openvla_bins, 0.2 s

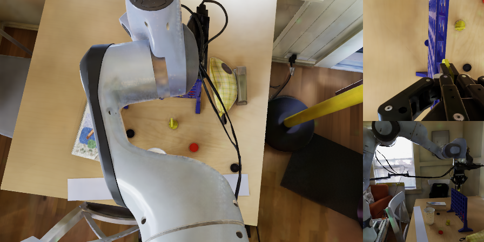R -51 -127 713, -3 16 99, -6 99 -16, 6. Camera 968, 0 -16 -99

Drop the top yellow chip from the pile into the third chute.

128 128 128 129 128 128 0
